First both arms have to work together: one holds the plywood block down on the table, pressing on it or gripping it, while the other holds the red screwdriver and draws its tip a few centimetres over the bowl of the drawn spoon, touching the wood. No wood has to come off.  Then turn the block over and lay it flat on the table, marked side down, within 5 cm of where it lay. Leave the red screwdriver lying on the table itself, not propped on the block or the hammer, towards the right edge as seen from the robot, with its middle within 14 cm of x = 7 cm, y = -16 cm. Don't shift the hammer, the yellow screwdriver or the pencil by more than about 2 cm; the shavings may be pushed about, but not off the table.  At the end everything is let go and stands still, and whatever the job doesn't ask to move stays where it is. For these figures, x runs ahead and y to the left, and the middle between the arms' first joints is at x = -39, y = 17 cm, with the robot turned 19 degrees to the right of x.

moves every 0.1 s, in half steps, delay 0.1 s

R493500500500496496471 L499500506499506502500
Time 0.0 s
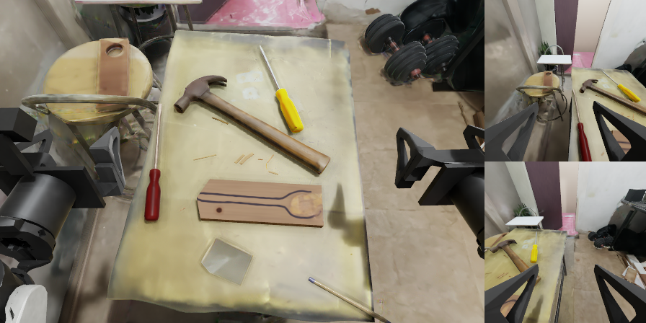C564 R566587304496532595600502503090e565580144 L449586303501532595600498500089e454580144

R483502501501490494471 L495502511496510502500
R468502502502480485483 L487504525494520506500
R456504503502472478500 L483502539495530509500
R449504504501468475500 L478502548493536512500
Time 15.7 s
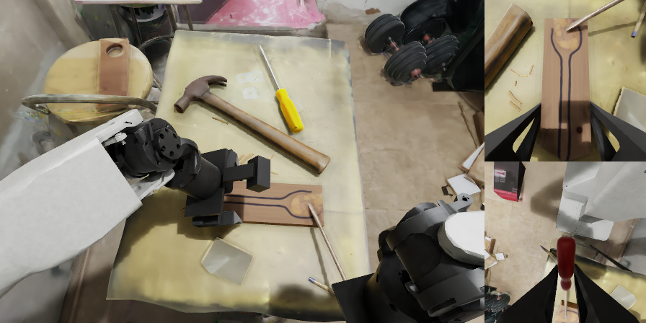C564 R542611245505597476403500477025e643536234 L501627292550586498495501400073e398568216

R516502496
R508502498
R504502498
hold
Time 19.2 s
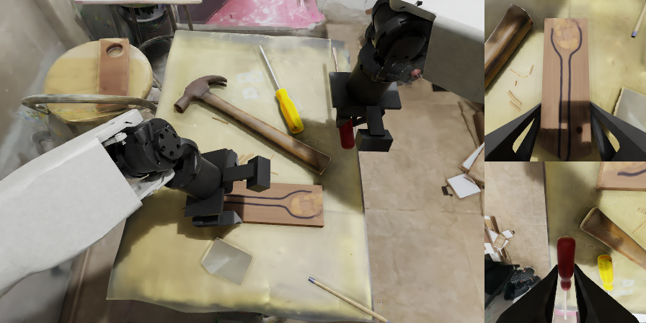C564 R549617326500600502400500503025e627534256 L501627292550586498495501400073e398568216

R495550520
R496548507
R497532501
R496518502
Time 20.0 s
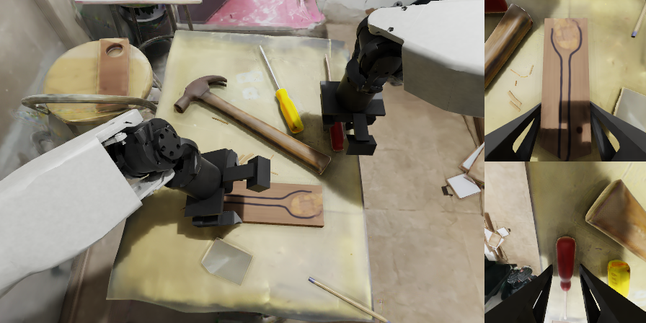C564 R548627330500600503400500503044e622538257 L501627292550586498495501400073e398568216

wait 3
R499488502 L496490500
R500478500 L491480499
R503452499e518470509 L483452501
R502426501e524458510 L474426505
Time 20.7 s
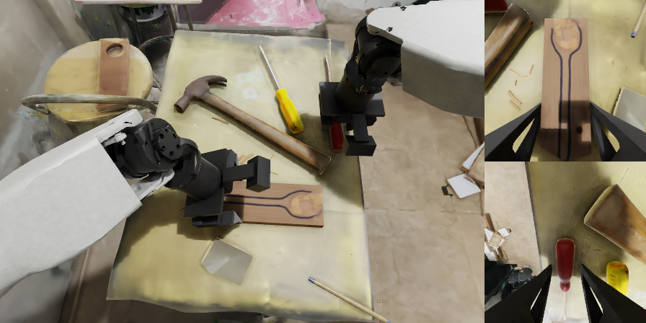C564 R547626329500600502400500502046e622537257 L500626291550587498495500400073e397567216

R505428515 L475420506
R507452516 L480432514
R503478502 L486448508
R504492493 L492458502
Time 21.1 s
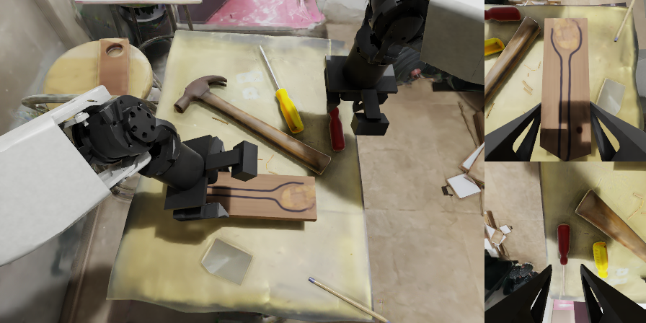C564 R547613332500600504400500503046e625532259 L495615292549587498496500400073e391563217

R505492496 L495462501
R503492499 L495468504
R503496499 L496470507
R503498499e504486505 L495472504
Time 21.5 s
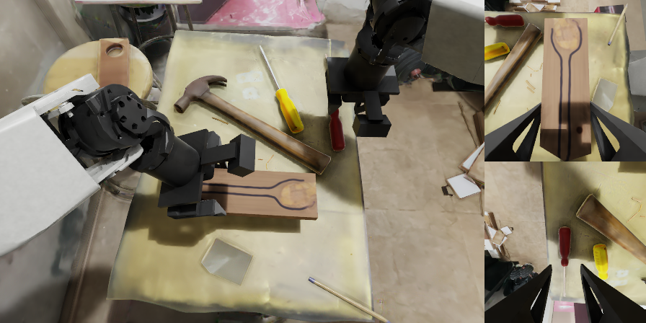C564 R547613330500600503400500502046e626531259 L495612291549587498496500400073e390562217

R503498499e506484506 L495470504
R505494503 L495470504
R501494505 L497470505
L498476503
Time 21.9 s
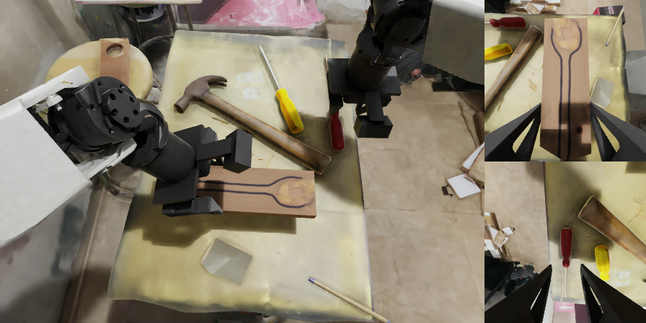C564 R548613330501600503400501503046e626530259 L494609291549587498496500400073e389561217

L500480504e501502498
L501484503e504504498
L501486505
L505490499
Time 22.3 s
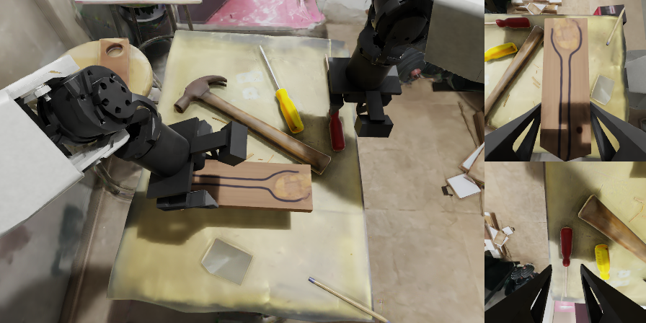C564 R548613330501600503400501503046e626530259 L492607293549587499496501400073e388561217

L505488499
L503490499
L501494503
hold
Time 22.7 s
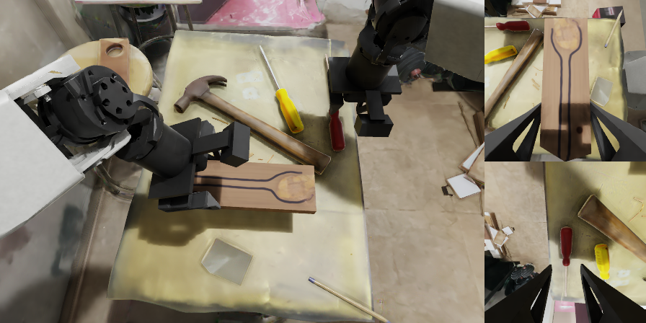C564 R548613330501600503400501503046e626529260 L493606292550587498496501400073e389561217

hold
hold
R501496498497502501540 L500496500504502500490
R499494497496506502540 L500496500509504501490
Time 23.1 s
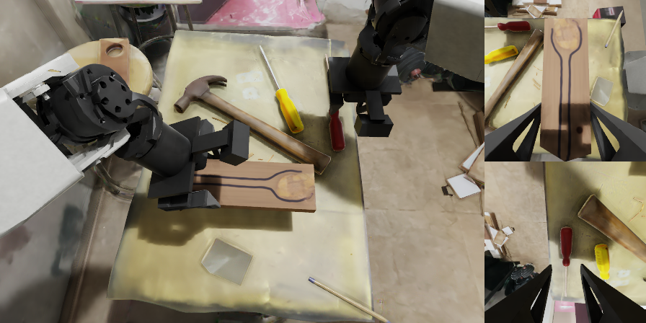C564 R548613330500600502400500503059e626529260 L493606292550587499496501400073e388561217

R499486495491512504531 L502490501522508502490
R499482490485516505512 L501488503532508501490
R498474492481518507500 L502484501535510500490
R500472493480522506500 L503486495534512502490
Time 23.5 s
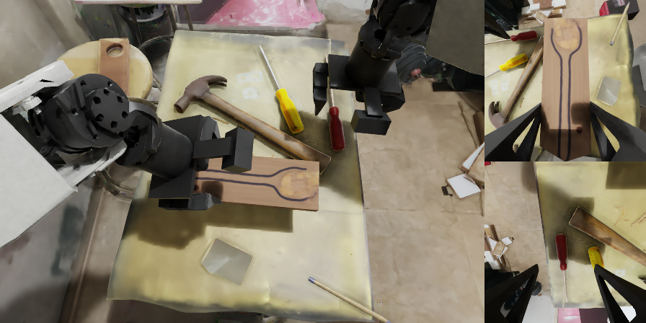C564 R546610327496600494401496511090e626529260 L494603293550586511491518402073e386560215

R500474493480522506500 L503484499537512501490
R498474492481522507500 L503482499538512502490
R497474489480522506500 L502484501538510502490
R498474487480522506500 L502484501537510501490
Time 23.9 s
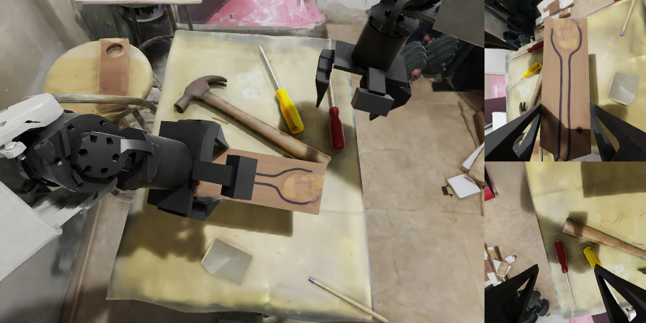C564 R544604324487597478405494530090e626528261 L495599295551580532483546413073e382557210

R501474491480524506500 L504484498537512501490
R501474491479524508500 L501484498537512501490
R502474489479522508500 L503482499537512501490
R500476488480522506500 L502484501537510501490
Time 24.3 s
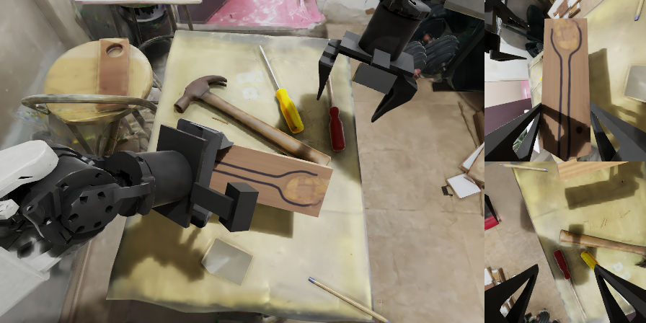C564 R543599322478592468411494544090e627527261 L496596295553571546476564427073e379555206

R501478487480522506500e509484501 L503482499538510502490
R499476486479522508500e512482500 L503482499538510502490
R503474490478522505500 L503482499537512501490
R500470496480524506500 L504482500537512501490
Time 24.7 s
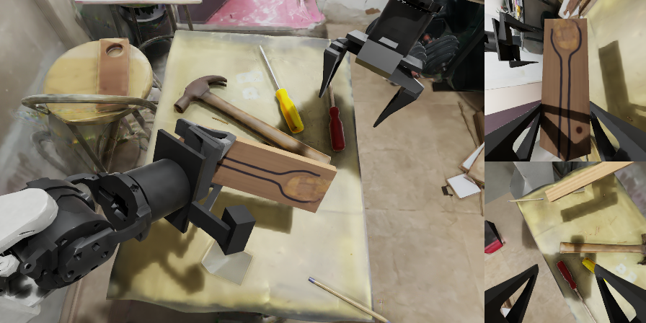C564 R542595318467584458419497559090e628525260 L497592296556558560471581449073e376553203

R500472493480522506500 L503482502537510501490e495498478
R501476487479522508500 L503482502537510501490e496500479
R501476487479522508500 L504486498537510501490
R502480485477522507500e518486490 L504486498537512501490
